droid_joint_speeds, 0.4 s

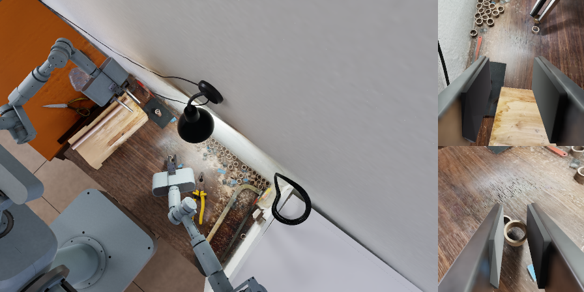R joints 2 57 2 -99 18 31 41, 464 -90 41, 49 58 -64, 76 -65 0, 19. L joints -158 -90 111 -105 -46 98 46, 515 133 191, 6 -67 -74, -100 -9 -1, 35. Camera 395 -368 1382, 17 12 -98, 64 -77 2

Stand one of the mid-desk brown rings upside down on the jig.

[0.10, -0.03, -0.01, -0.11, 0.09, 0.09, 0.00, 0.86, 0.00, 0.00, 0.00, 0.00, 0.00, 0.00, 0.00, 0.61]
